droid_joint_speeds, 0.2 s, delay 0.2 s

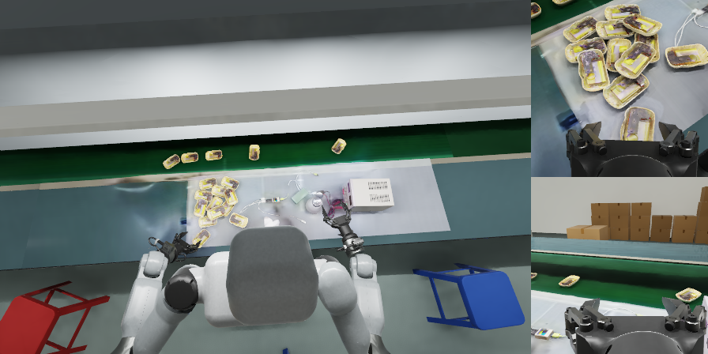R joints 49 -71 -116 124 33 10 -26, 295 -346 204, 93 24 -28, 25 -97 1, 89. L joints 132 -52 -65 -129 -17 29 34, 192 327 95, 45 -31 -84, -55 -84 1, 83. Camera 53 -32 1374, 32 -1 -95, -6 -100 -1

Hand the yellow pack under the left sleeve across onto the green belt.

[0.00, 0.00, 0.00, 0.00, 0.00, 0.00, 0.00, 0.00, -0.04, 0.30, 0.11, -0.02, 0.08, 0.27, -0.02, 0.08]
